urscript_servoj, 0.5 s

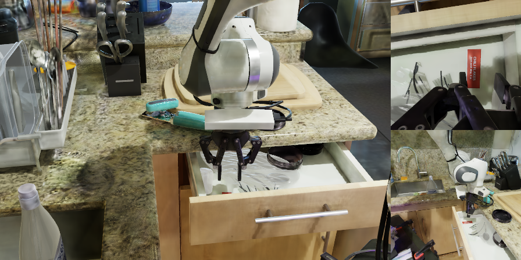R joints -8 23 -11 -130 14 145 13, 473 -154 -47, -10 10 -99, 70 72 0, 37. Camera -43 433 502, 64 -60 -49, -68 -73 0
servoj([-0.1349, 0.4027, -0.1859, -2.2714, 0.2384, 2.5240, 0.2297])
rq_move(145)

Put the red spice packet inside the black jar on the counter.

servoj([-0.1576, 0.5087, -0.1520, -2.2577, 0.2720, 2.6210, 0.1867])
rq_move(147)
